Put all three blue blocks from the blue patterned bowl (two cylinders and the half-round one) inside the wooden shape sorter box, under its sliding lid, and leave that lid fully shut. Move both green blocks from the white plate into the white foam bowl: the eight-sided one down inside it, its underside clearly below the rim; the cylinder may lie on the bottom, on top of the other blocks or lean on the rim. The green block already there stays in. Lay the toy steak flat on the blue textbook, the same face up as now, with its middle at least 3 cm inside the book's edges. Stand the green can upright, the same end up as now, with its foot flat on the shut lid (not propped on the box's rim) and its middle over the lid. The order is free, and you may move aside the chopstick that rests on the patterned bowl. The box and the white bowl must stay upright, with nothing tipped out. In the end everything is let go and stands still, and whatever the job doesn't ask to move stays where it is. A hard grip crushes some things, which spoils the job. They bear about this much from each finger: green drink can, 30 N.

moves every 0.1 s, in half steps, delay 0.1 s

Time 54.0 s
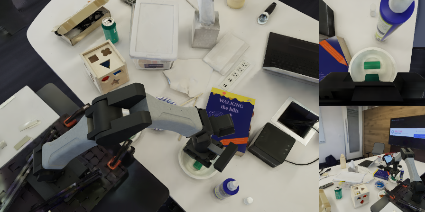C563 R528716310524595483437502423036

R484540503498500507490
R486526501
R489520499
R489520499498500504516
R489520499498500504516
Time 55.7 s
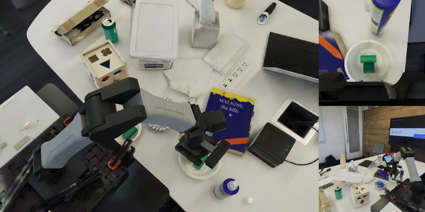C563 R519712313522595479434499425051

R359458540464516481522
R360478537464516481512
R363482531464516478500
R371488535468514480500
R372494539471510480500
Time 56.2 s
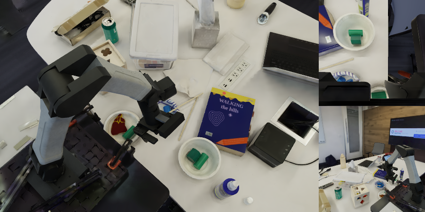C563 R487710326527588460434487426074

R394512537479504484500
R413532532483500488500
R447550502482498497500
R474556475480498504500
R499530473486500501500
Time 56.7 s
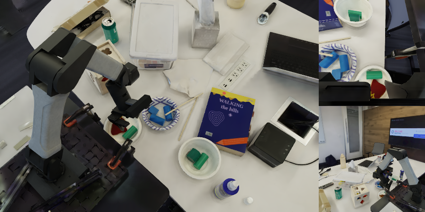C563 R466718337533582453437482424074

R510508484493500495500
R517492496499500493500
R519490498499500493500
R517488496499500493500
R516488495499500493500
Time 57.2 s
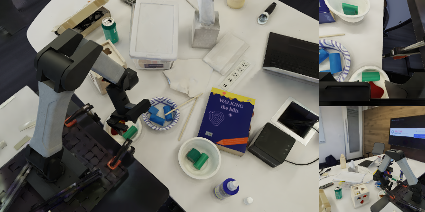C563 R465721335532581450438478425074

R515490496499500493500
R512490496
R507492499
R504492502
R503492503
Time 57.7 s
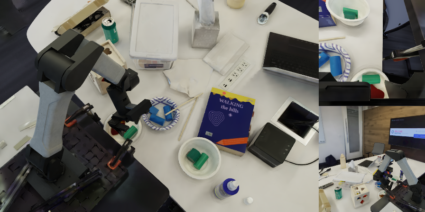C563 R467721333534579449437479425074

R501492504
R501494504
hold
hold
hold
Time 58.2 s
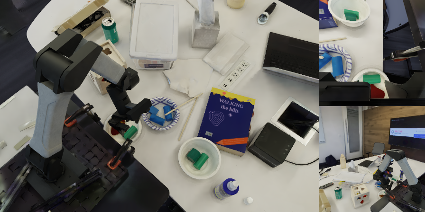C563 R467720334535579450437480425074

hold
R497506500
R496512501502500499500
R494518502503500497500
R491522502505500496500
R491524505506498495500
R494520505505500496500
R495516507
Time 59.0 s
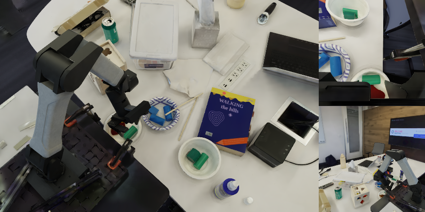C563 R466722333535580451437482425074

R496512508
R497510505
R494510502
R494510502
R493510501
